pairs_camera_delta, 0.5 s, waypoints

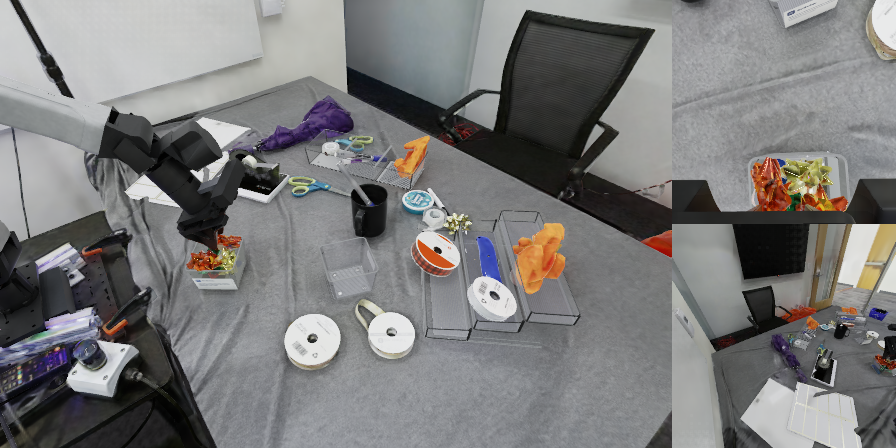R -245 28 760, 46 62 64, -10 75 -65, 37. Camera 623, -6 -74 -67

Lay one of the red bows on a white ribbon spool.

position x=+14 y=+4 z=+20 rotation rx=+2.0 ry=-1.1 rz=-2.8 grip=-13
